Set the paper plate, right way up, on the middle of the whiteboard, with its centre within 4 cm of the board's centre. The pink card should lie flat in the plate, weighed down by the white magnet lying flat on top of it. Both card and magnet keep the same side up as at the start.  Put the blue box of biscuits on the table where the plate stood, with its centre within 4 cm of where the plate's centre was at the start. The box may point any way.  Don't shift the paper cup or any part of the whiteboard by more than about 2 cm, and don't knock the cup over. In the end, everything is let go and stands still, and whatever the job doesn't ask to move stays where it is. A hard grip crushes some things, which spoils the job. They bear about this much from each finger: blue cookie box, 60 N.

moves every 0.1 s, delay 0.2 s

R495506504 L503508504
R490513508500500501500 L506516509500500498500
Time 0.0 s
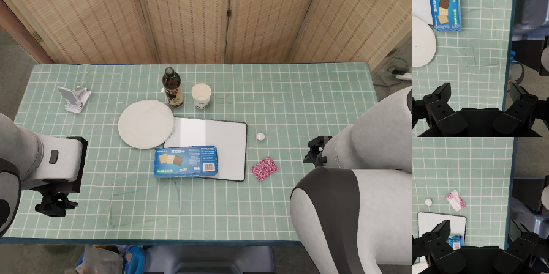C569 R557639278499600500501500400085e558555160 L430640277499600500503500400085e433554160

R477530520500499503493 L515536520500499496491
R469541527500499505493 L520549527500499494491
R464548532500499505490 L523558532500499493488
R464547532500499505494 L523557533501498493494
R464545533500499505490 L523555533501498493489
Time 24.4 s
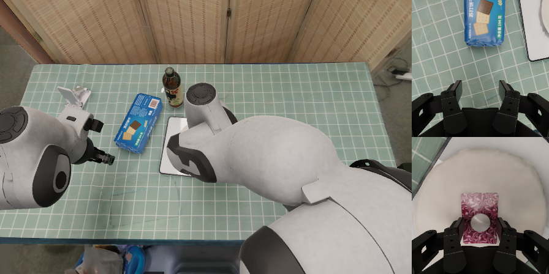C569 R497710325501600499553499415046e537569246 L423678304503599513595501470054e424548201

R507456496
R514452493
R519454492
R526460491
R529462491
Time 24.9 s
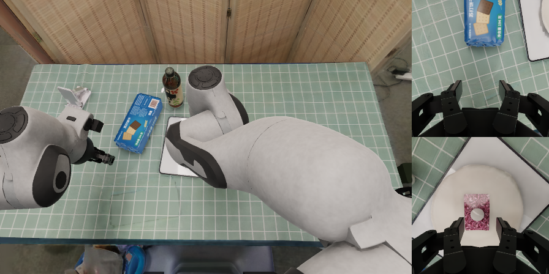C569 R501691325501600500553499415046e541561237 L423678304503599513595501470054e424548201

R522473492
R513484495
R503496497
hold
hold
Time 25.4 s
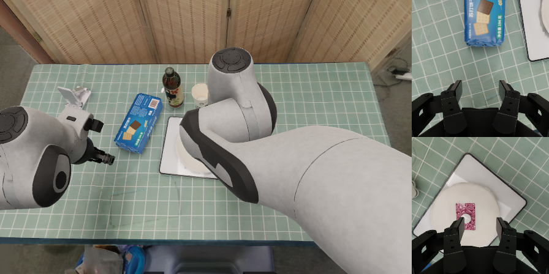C569 R512676322501600499553499415046e547554226 L423678304503599513595501470054e424548201

hold
hold
hold
hold
hold
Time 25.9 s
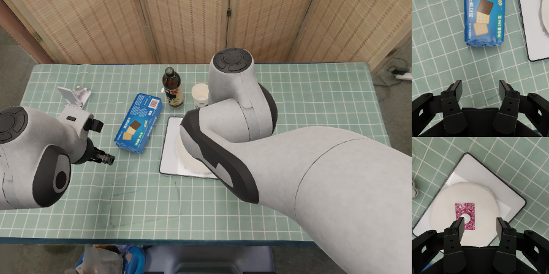C569 R512676322501600499553499415046e547554225 L423678304503599513595501470054e424548201

hold
hold
hold
hold
hold
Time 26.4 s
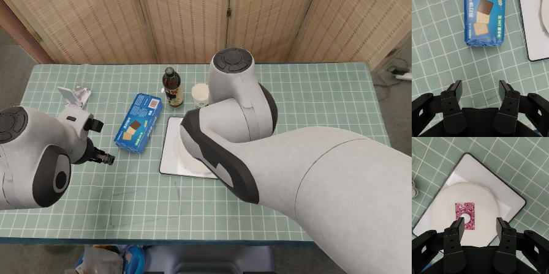C569 R512676322501600499553499415046e547554225 L423678304503599513595501470054e424548201

hold
hold
hold
hold
hold
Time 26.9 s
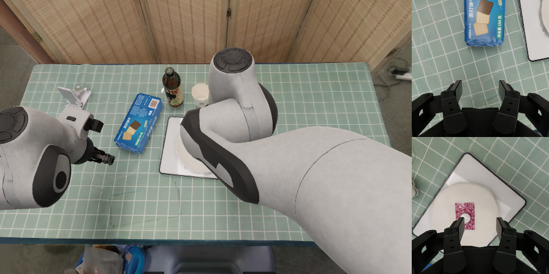C569 R512676322501600499553499415046e547554225 L423678304503599513595501470054e424548201

done
